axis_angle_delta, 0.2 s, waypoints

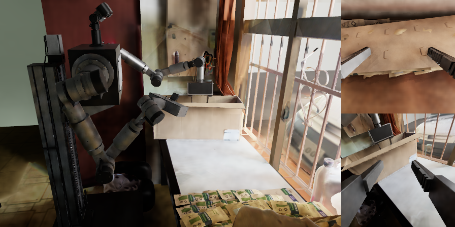R 365 -64 352, 58 75 -32, 72 -65 -22, 44. L 561 341 198, 1 1 -100, 98 -18 1, 91. Camera 167 -1147 717, 13 93 -34, 99 -14 0

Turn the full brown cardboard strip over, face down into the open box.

right position: -0.1 0.3 0.2; rotation: 0.02 -0.95 0.31 0.6; gripper: 4.5
left position: -0.1 -0.6 -1.6; rotation: 0.03 0.67 -0.74 0.6; gripper: 9.2
